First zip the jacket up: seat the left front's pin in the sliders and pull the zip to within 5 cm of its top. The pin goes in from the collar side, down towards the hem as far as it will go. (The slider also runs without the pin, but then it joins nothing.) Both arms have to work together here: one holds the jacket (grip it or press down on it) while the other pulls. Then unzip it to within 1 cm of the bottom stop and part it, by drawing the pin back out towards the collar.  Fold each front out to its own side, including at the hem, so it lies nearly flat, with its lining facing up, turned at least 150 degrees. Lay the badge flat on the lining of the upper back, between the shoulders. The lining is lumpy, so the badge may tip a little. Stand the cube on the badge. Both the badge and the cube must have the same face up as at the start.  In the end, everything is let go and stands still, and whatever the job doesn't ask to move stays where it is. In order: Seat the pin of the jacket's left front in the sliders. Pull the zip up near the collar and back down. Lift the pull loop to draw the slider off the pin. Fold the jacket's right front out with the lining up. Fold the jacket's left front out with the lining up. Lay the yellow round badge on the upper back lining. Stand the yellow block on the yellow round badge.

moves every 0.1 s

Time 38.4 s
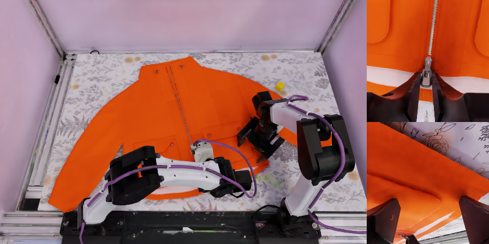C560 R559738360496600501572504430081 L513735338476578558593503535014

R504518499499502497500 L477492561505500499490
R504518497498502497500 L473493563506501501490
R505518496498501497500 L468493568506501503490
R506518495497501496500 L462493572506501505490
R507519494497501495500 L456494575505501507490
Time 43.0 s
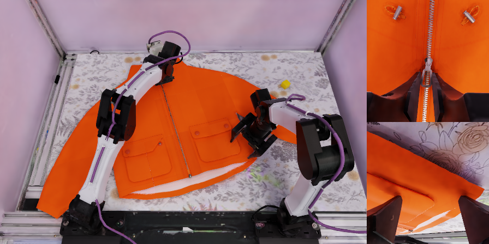C560 R552736364483598506570517431080 L474733441477576560594501534015

R501479501
R501481501
R502484501 L503500499
R501486502 L504500499
R501487505 L505501498
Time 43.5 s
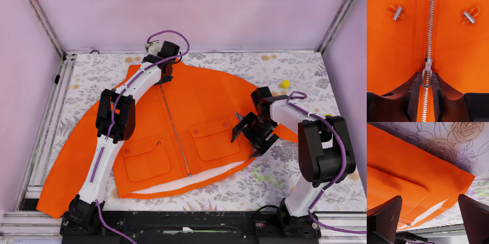C560 R552733363483598504570515430080 L473733441475576560593502536015

R501492505 L505500498
R501497503 L505501498
L505501498
R501502501 L505501498
L505501498
L505501498
L504500499
L503501499
L502501499
L502501499
L502500499
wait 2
R498501500500498500500
R496502497500491498500
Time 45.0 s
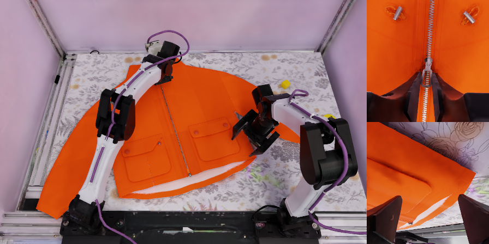C560 R552731364484598506571516431080 L473733441476576560593502535015

R492503494501482496500
R488503490501471494500
R483503484500461492500
R483503480499454491500
R486503478498450490500
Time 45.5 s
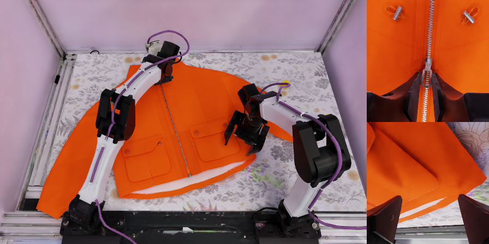C560 R546731362488599504592513463080 L473733441476576560594501535015

R490503477498449489500
R492503479498451489500
R495502481498455490500
R497501484497462491500
R501500488497473493500
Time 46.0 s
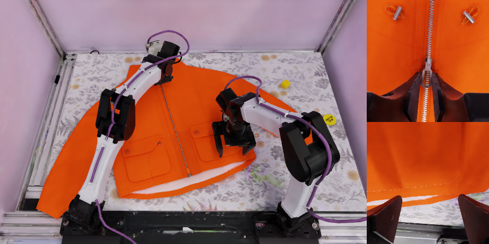C560 R541732358496600501599504516080 L473733441476576560594501535015

R503500491497483494500
R504500492497491496500
R503501493497495497500
R502501493497497497500
R501501493497498498500
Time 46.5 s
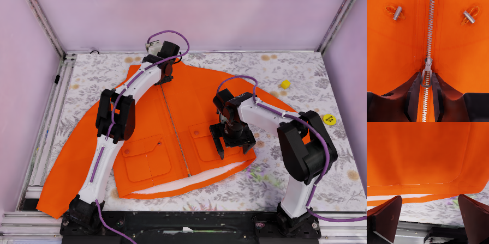C560 R542732357499600500596501526080 L473733441476576560594502535015

R501501494498498498500
R500500495
R500500497
hold
hold
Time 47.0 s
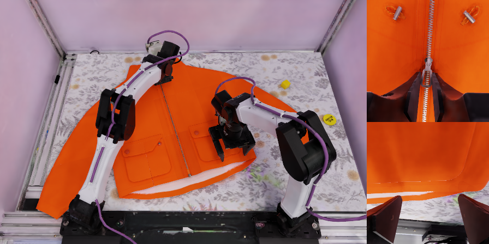C560 R542732356500600498596500528080 L473733441476576560594502535015

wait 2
R501504500
R500508500
R500514500
R501520499
R501523499
R501522500
R500518501
